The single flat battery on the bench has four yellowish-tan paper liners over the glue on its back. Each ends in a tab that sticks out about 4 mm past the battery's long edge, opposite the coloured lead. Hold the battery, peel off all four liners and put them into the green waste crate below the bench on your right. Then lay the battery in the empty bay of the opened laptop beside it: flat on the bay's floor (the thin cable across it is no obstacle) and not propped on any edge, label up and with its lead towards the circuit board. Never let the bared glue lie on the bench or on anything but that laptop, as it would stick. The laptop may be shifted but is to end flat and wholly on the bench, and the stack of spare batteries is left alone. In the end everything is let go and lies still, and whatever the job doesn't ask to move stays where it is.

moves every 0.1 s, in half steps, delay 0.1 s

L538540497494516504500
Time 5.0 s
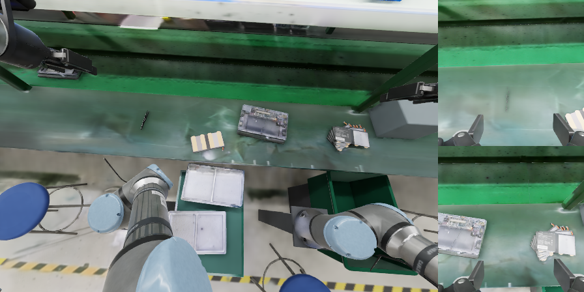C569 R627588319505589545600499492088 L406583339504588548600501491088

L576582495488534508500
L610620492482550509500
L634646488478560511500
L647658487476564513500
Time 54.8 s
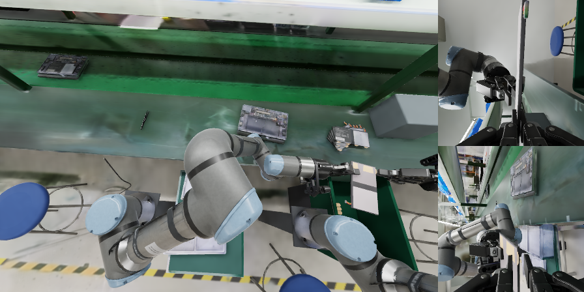C569 R648636277409533527532594493018 L630636277600501491500600500005

R496492504
R498486502
R500482500
R500478500
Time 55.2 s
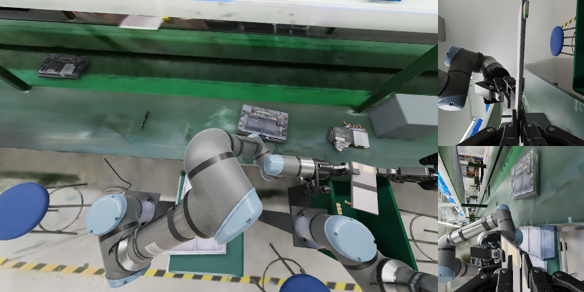C569 R647636278409533527532594493018 L630636277600501491500600500005

R502476500
R498478502
R494480502
R488488504
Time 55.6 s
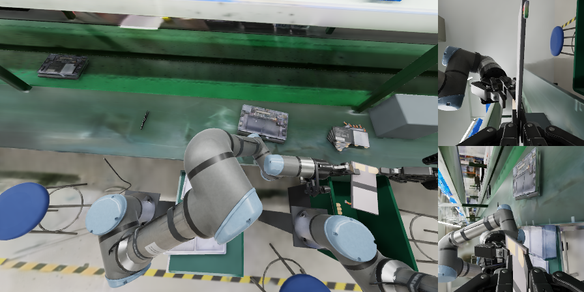C569 R647633278409533527532594493018 L630636277600500491500600500005

R484494505
R484498505
R488502504
R492506502500500500483
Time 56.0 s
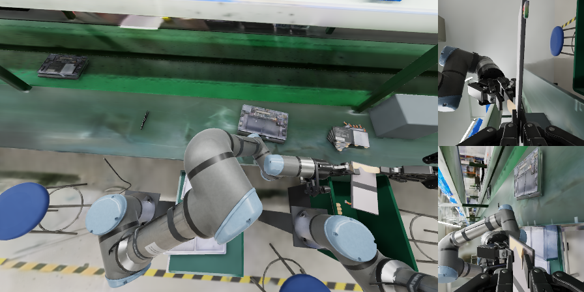C569 R645632278409533527532594493018 L630636277600500491500600500005

R498508502500500500483
R500506500500500500483
R500506500
hold
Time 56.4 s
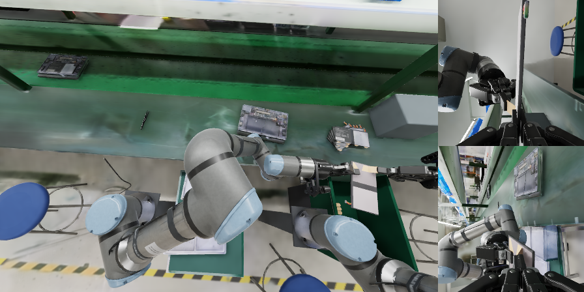C569 R645633279409533527532594494003 L630636277600500491500600500005

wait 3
R500492500
R500482500
R494472502
R488464504
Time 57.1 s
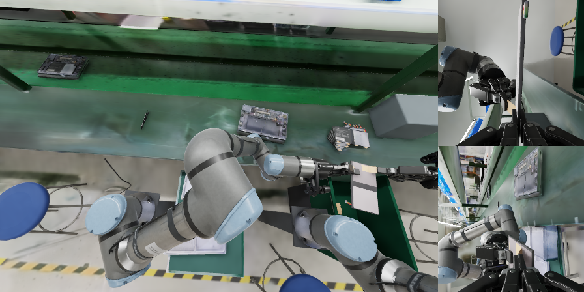C569 R645632279409533527532594493003 L630636277600500491500600500005

R478460505
R470458507
R474446507
R478434503
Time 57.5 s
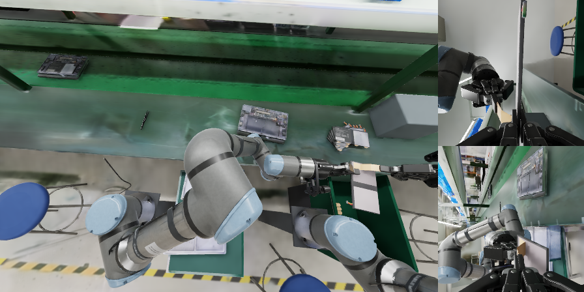C569 R642628279409533527532594493001 L630636277600501491500600500006

R508436486
R539440469
R580464441
R613488420
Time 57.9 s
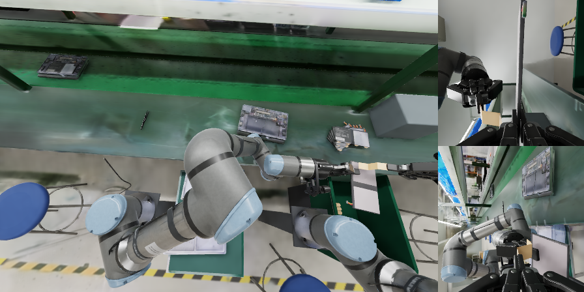C569 R642620278409533527532594493001 L630636277600501491500600500006

R635508402
R650520393
R617520414
R582516439
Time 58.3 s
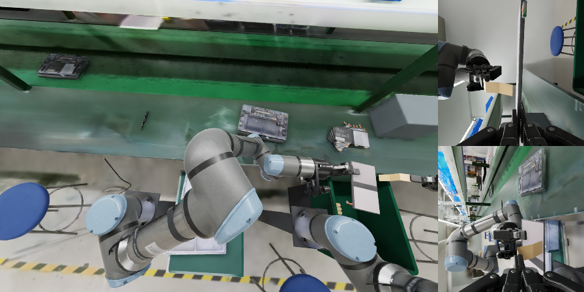C569 R657620268409533527532594493001 L630636277600501491500600500006

R547510464
R525504481
R512502490
R504500496
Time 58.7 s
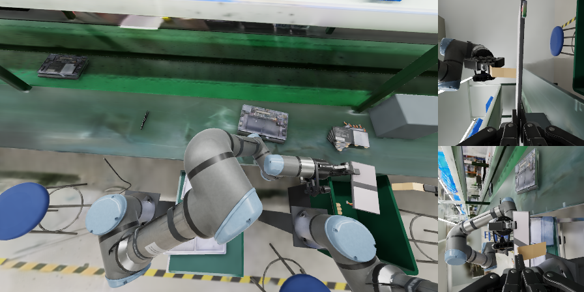C569 R665622262409533527532594493001 L630636277600501491500600500006

hold
R498500502
R496500504
R496500504
R496500504
R496500504
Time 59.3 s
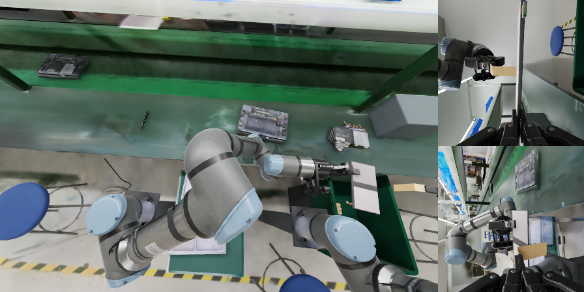C569 R666622261409533527532594493001 L630636277600501491500600500006

hold
hold
hold
hold
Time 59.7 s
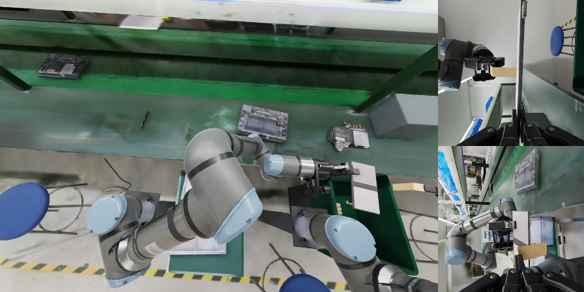C569 R665622262409533527532594493001 L630636277600501491500600500005

hold
R519550479496496486499 L469506525487490520495
R535602459495492470499 L436512550475478541495
R550650440491490458500 L407516575462466561495
R560682430488488448499 L385518590456458573495
R567700424486488443499 L373522598451454580495
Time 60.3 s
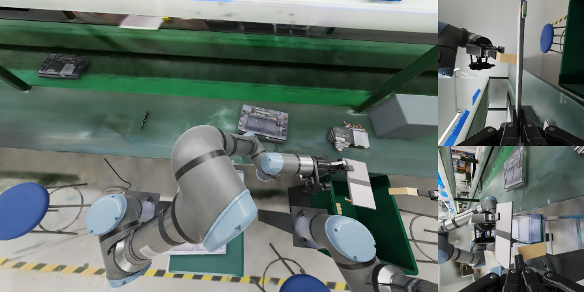C569 R668631258413542524542591493001 L625637282599514498486599491005

R569708420486488440499 L365524600449452582495
R571710420486488440499 L361526599449452584495
R571710418486488440499 L357526599447452584495
R569712422486488442499 L355524599447452586495
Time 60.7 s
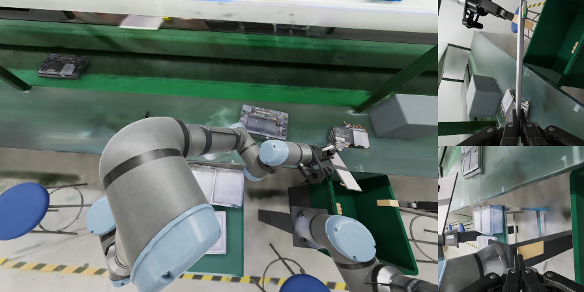C569 R676656249425564516563577491001 L610640294588547510458584466005

R566712426486488442500 L355524597447452586495
R562714432488490446499 L355520597449452586495
R556716440490490448500 L357516597449452584495
R550718448490492452500 L357514597449452584495
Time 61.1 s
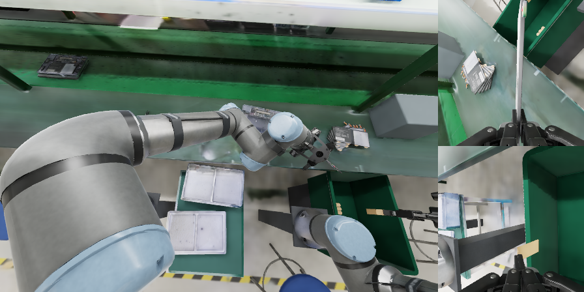C569 R684679241440579510579561491001 L596643305566574511443559443005

R544720455491494456500 L357512597449452584495
R537722463493496460500 L357510595449452586495
R531724471493498464500 L357510595449452586495
R527726477495498466500 L357514595447452586495
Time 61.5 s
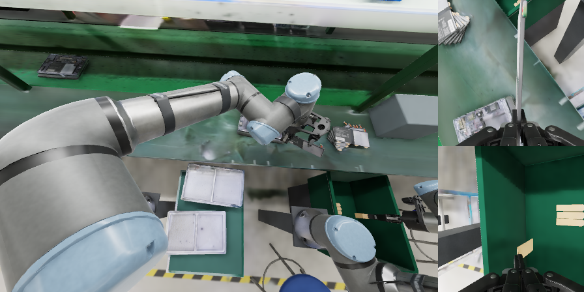C569 R690709235458591505590542492001 L577646318530596501443519420005

R525728481495500468500 L359514595447452586495
R521724485497500472500 L369516594451454580495
R518718487497500474500 L381518592456458575495
R512694488499500480500 L407526589464466561495
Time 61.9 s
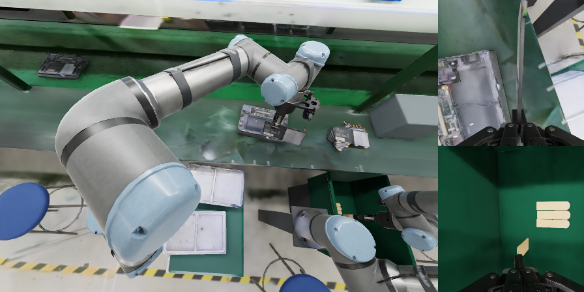C569 R694736232471596503595529491001 L560648330496598482460482410005

R510672492499500484500 L429534588470474549495
R506622494498500490500 L457544587481482531495
R502580496500500494500 L481552585487488520495
R500544498 L492542566494494512495
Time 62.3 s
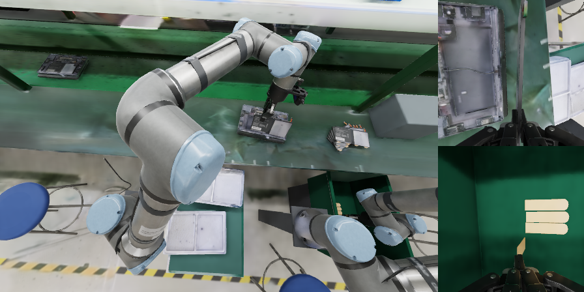C569 R695757231478598502597522491001 L551652341478592468477463410005

R500522498 L499530544496496506495
R500512498 L499518526
R500506498 L500510514
L500506508
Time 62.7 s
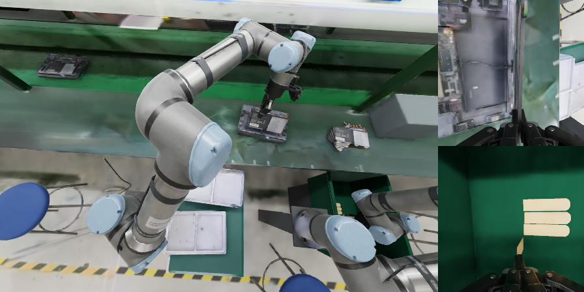C569 R695761231479598502597521491001 L551655347476591466480461410005

L500504504
hold
hold
hold
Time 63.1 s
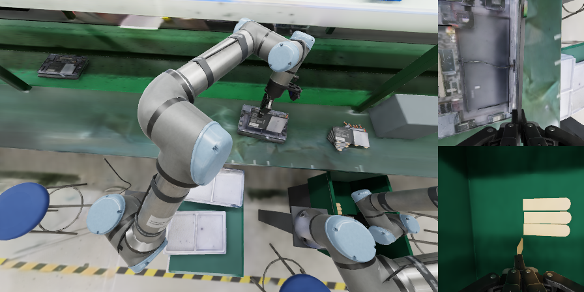C569 R695761231479598502597521491001 L551656347476591465481460410005

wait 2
R500496502498500500517 L500512498
R500494502498500500517 L500526496
R498454504500500504517 L500538496
R492416504500500508517 L500546494
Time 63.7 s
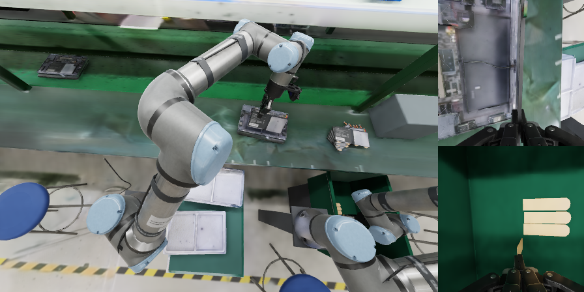C569 R696761231479598502597521491008 L551657347476591465481460410005

R488366506501500516500 L500546494
R482326507501500520500 L500546494
R478300509503500524500 L500540496
R476284509503500526500 L502534496
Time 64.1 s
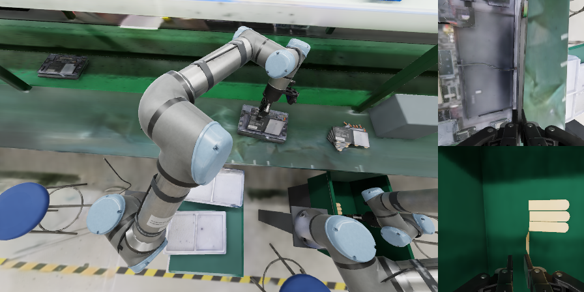C569 R695747232474596502596527491018 L551662347476591465481460410005

R476278509503500526500 L502526498
R476278509503500526500 L502518498
R478282507503500522500 L502512498
R480288507501500520500 L500508498
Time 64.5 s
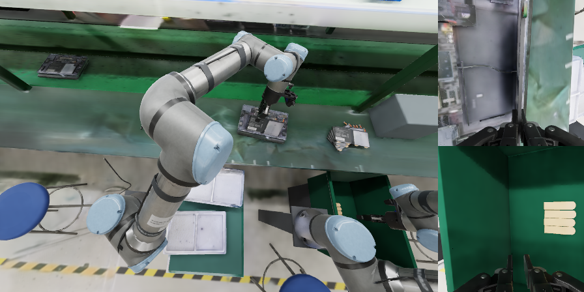C569 R692721233463593503592537491018 L551666347476591465481460410005

R482298505501500518500 L502508498500502500525
R486306506501500516500 L502506498500502500525
R490318504502500512500 L504506500500502500525
R492326504502500508500 L504508504500502500525
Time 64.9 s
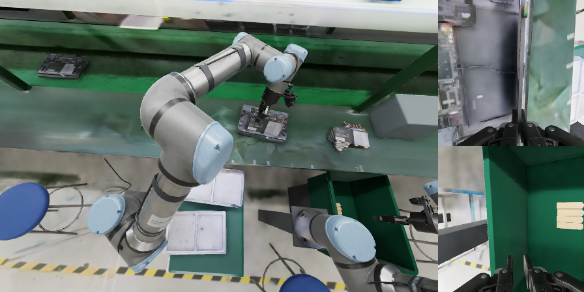C569 R690696234456590504589544492018 L551666347476591465480461410009

R494336502 L506510514500500500517
R496344500 L509512526
R498384500 L511514534
R500422500 L511518540
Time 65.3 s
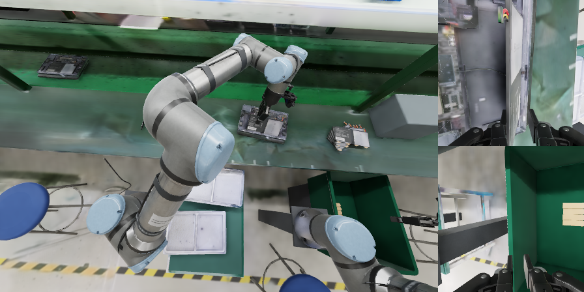C569 R689676234453588504588547492018 L552668348475591465480460410030

R500456500 L511522542
R502478500 L511526542
R502492500 L509530538
L509532536
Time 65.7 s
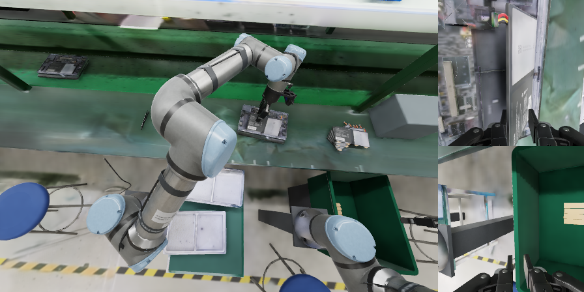C569 R689668234453588504588547492018 L553671353475591465480460410030

R502506500 L507530530
R500508500 L505528524
R500510500 L503522520
R500508500 L503518518
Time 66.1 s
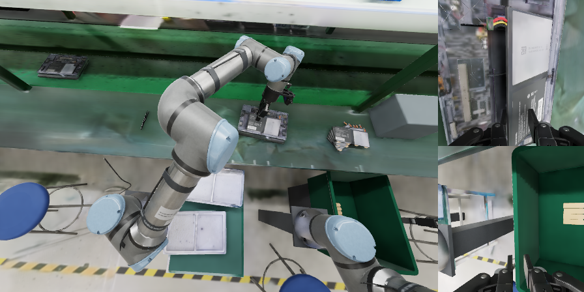C569 R689667234454588505588547492018 L554675356475591465480460410030

R498508500 L503510522
R498504500 L505502526
L505490526504500498500
L503478524508500498500
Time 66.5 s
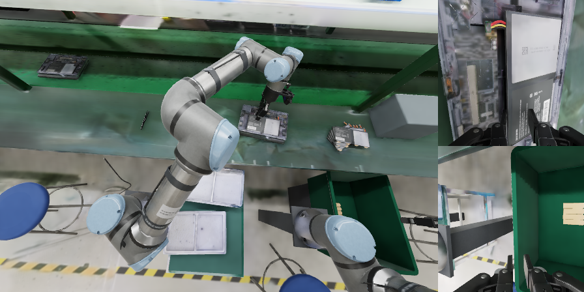C569 R689669234453588504588547492018 L555677358475591465480460410030

L501462518518500493500
L502446512526500489500
L498424496539500479500
L497408482545498471500
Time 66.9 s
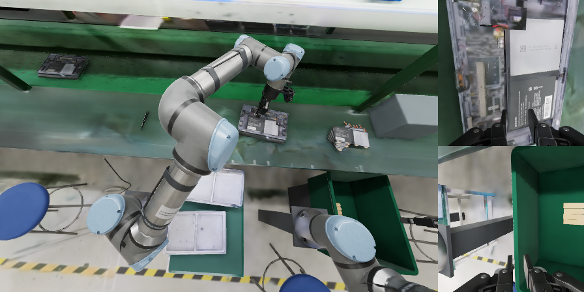C569 R689669234453588504588547492018 L555674361478593471479466408030

L493396468551498462500
L489388458553498456500
L491410464541498465500
L491436472529500475500
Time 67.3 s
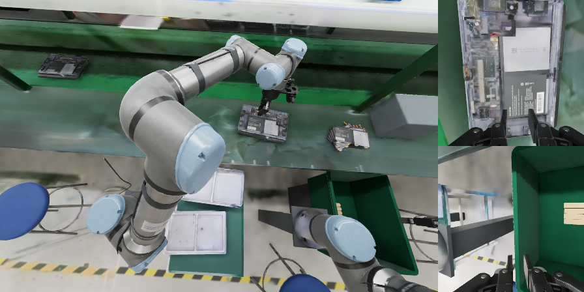C569 R689668234453588504588547492018 L555663358491599490477488404030

L495460482517500485500
L496478490508500492500
L498486496504500496500
L500490498
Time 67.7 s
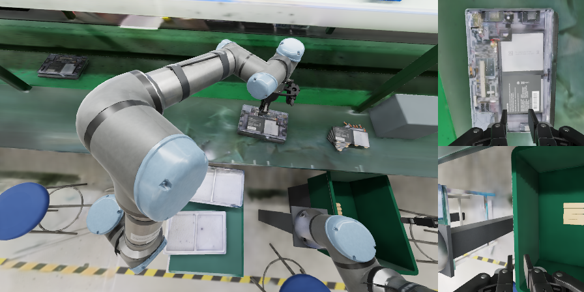C569 R689668234453588504588547492018 L554657355499600499476499403030

L500492500
L500494500
hold
hold
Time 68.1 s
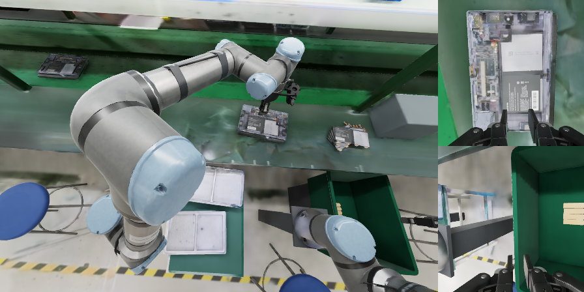C569 R689668234453588504588547492018 L554656355500600500476500403030

hold
hold
hold
hold
hold
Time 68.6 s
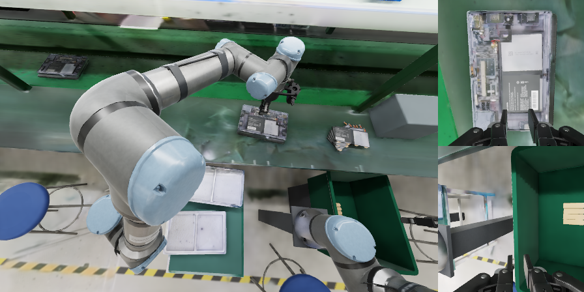C569 R689668234453588504588547492018 L554656355500600500476500403030

L500504502
L500504502
hold
hold
hold
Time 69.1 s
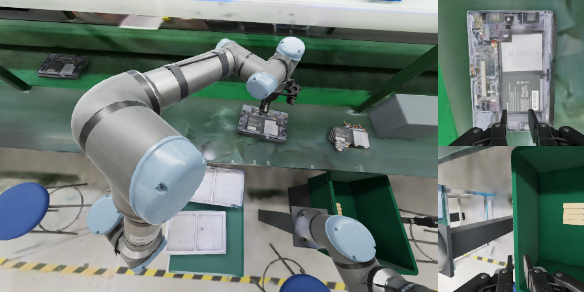C569 R689668234453588504588547492018 L554656355500600500476500403030

hold
hold
hold
hold
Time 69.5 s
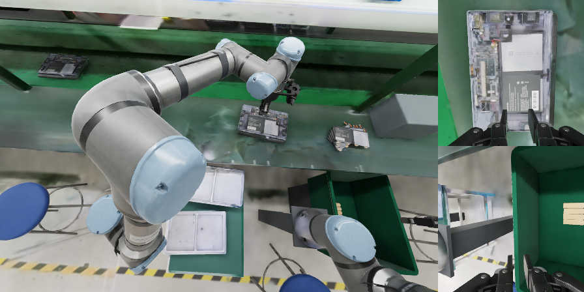C569 R689668234453588504588547492018 L554656355500600500476500403030

hold
hold
hold
hold
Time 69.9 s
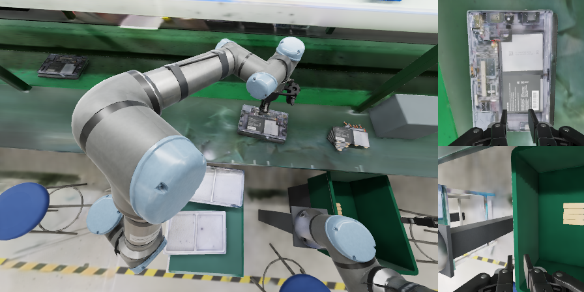C569 R689668234453588504588547492018 L554656355500600500476500403030

hold
hold
hold
hold
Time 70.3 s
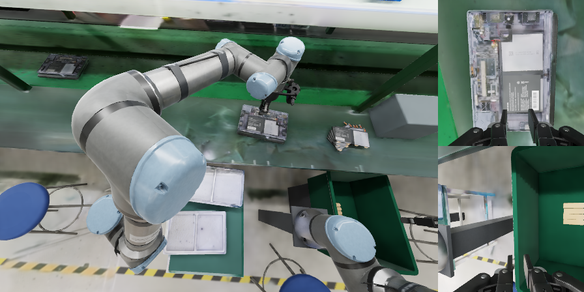C569 R689668234453588504588547492018 L554656355500600500476500403030

done
